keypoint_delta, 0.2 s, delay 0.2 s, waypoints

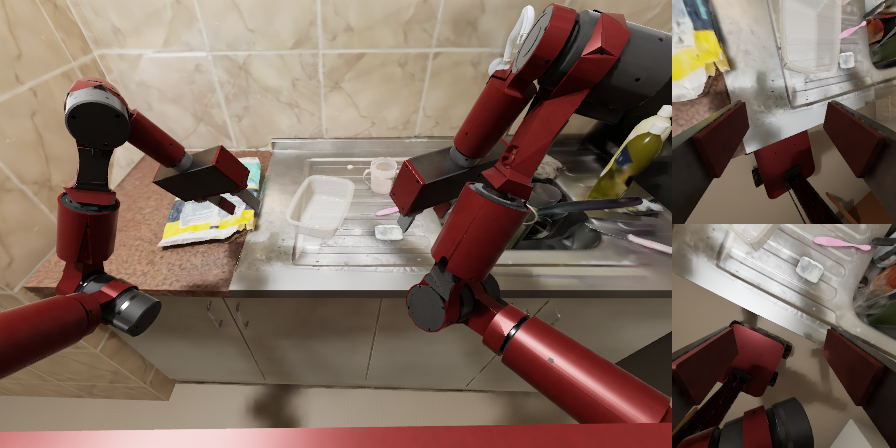R 148 344 369, -12 96 25, 90 0 43, 71. L -203 406 471, 43 87 25, 90 -38 -23, 62. Base. Head 0 45. Camera 586, 0 70 71, 100 0 0

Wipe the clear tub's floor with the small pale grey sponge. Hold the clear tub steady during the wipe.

R500500500496500498505500501 L500500500496501502504498500 B519506500
